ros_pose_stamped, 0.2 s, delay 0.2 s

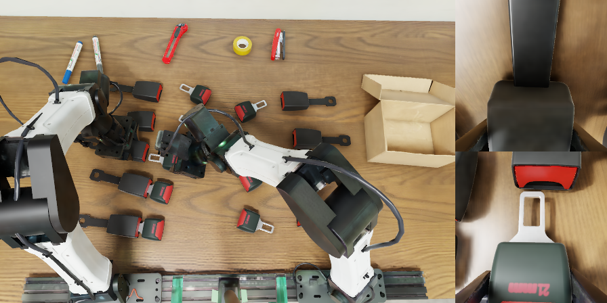R 303 132 20, 7 65 -76, 99 -14 -2, 50. L 334 245 21, -5 -21 -98, 98 -20 0, 49. Camera 60 28 788, 33 -4 -94, -2 -100 3
right_pose: {position: {x: 0.3033, y: 0.1319, z: 0.0198}, orientation: {x: -0.709, y: -0.613, z: -0.255, w: 0.237}}
right_gripper: {position: 0.0504}
left_pose: {position: {x: 0.3335, y: 0.2446, z: 0.0214}, orientation: {x: 0.770, y: 0.628, z: -0.084, w: 0.067}}
left_gripper: {position: 0.0493}

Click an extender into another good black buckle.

right_pose: {position: {x: 0.3040, y: 0.1312, z: 0.0197}, orientation: {x: -0.709, y: -0.612, z: -0.256, w: 0.237}}
right_gripper: {position: 0.0134}
left_pose: {position: {x: 0.3334, y: 0.2445, z: 0.0214}, orientation: {x: 0.771, y: 0.628, z: -0.083, w: 0.068}}
left_gripper: {position: 0.0117}
